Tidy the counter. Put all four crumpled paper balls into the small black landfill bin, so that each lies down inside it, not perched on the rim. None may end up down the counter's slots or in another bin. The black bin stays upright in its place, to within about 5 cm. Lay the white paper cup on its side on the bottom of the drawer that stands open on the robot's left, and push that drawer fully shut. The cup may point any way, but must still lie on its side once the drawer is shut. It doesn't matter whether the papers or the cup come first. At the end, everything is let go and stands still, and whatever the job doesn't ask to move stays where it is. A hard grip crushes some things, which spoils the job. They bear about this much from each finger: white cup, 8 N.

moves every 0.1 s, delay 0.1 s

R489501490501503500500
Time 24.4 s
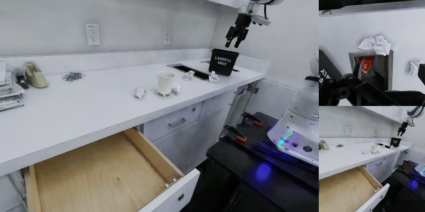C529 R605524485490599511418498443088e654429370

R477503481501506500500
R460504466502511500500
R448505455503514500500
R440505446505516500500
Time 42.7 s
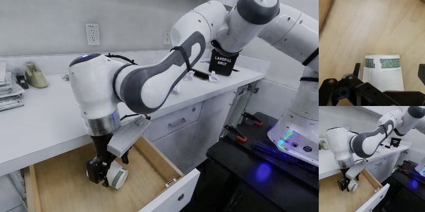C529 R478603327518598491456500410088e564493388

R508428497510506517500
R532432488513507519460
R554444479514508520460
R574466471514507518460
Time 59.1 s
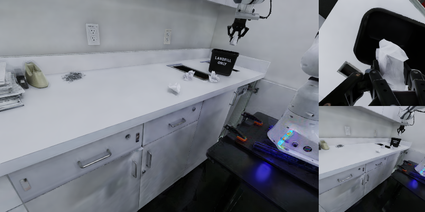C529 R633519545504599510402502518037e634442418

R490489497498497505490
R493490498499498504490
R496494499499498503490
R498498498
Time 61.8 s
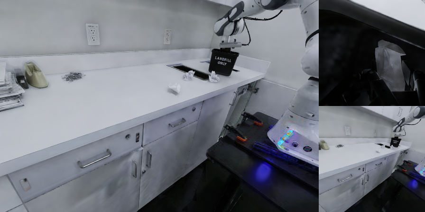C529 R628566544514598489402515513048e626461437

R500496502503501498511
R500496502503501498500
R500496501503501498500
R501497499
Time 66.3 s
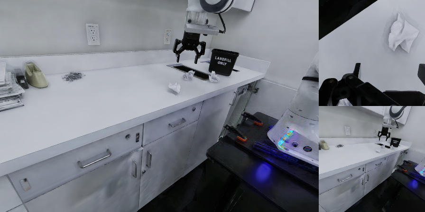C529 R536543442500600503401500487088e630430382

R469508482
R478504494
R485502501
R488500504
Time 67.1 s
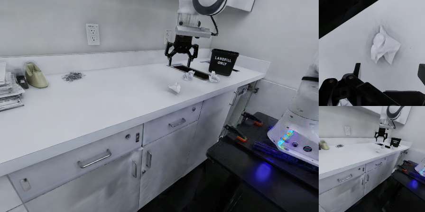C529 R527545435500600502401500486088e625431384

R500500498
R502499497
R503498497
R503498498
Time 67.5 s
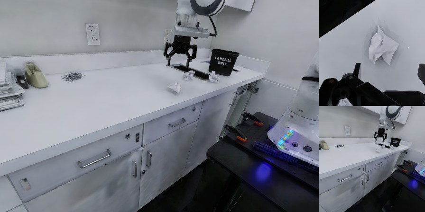C529 R526546435500600500401500487088e624431385

R503498499
R502498500
R502498500
R502498500
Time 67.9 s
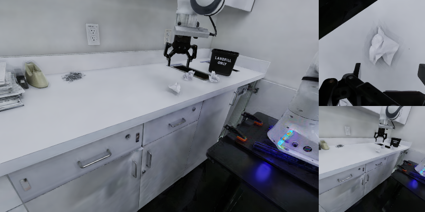C529 R527546435500600500401500487088e624431385

R502498499
R501508500500506500500
R501518500500513500500
R501533501500523500500
R499547501501530501500
R496555502501527501500
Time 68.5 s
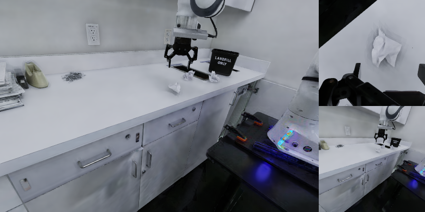C529 R528549435501600499400501501088e623432386

R496558503502520501500
R496557504502512501500
R496555505503506501500
R497548506503503500500
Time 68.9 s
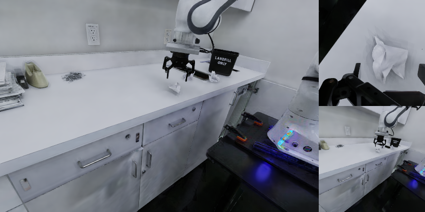C529 R527564434500600497402501520088e617434390

R498542506503502500500
R498529506503501501500
R498518506504500501500
R498511505504500501460
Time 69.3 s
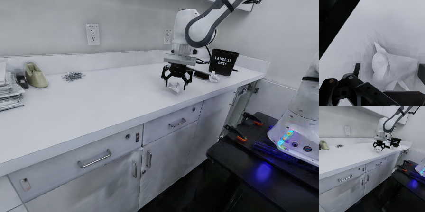C529 R527574434500600497402501522088e611437394

R499507505504500501460
R499506505504500500460
R499506505504500500460
R499506503503500500460
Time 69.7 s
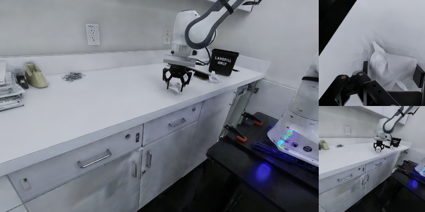C529 R527575435500600498402501522062e611438395

R499506500502500500460
R500505499501500500460
R500504499500500500460
R501504499500500500460
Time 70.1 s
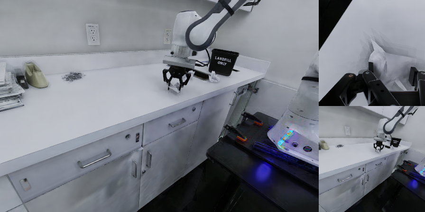C529 R527575436500600501402500522052e610438395

R501504499
R501504499
R501504499
R501504499
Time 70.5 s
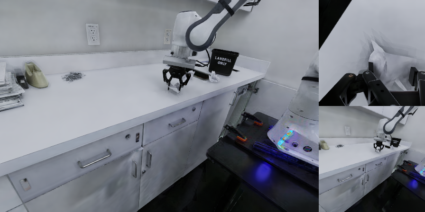C529 R526575436500600501402499522052e611438394

R501504499
R501504499
R501504499
R501504499
R501504499
R501504499
R501504499
R501503499
R501503499
R501503499
R501503499
R501503499
R501503499
R501488499
R501473499
R503446501
R504420502
R514402513
R524395522
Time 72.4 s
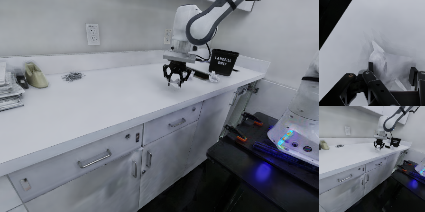C529 R526567437501600502403500522052e614436392

R540409536499500501490
R551426547
R559447555498499501490
R561461558
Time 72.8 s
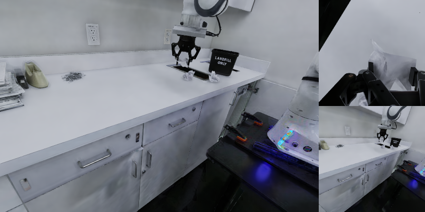C529 R536544451501600505403499524052e626431386

R560468558498498501490
R558470558
R557469558499498501490
R557467559
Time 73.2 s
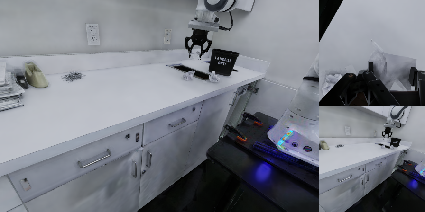C529 R555538472500600506403499525052e632430387

R556466560500498501490
R556467562
R555469563500497501490
R554471565499497501490
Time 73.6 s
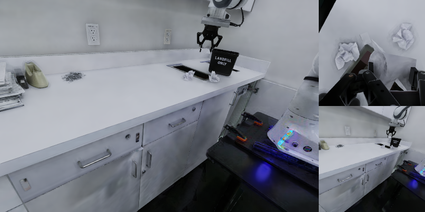C529 R573532492500600508404497526052e634430390

R553472566499497501490
R551473567499497501490
R549473568498497502490
R548473568498497503490
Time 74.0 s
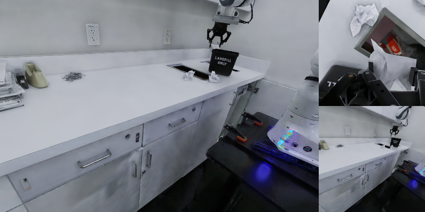C529 R592527513501599512404498526052e634432397

R548472569498497503490
R548472570499497503490
R544478568499497505490
R541484566500497507490
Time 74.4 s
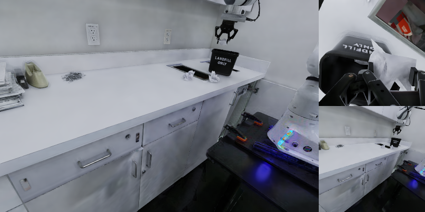C529 R610523534501599513404498527052e632437408

R526507549500496513490
R512527533501495518490
R500542518503494522490
R493547511505494523490
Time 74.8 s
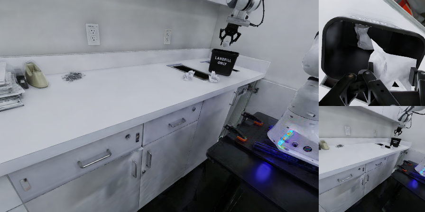C529 R620530547491599513404488527052e632443420

R491545504505495520490
R491540501504495516490
R490535501504496511490
R490532502503496508490
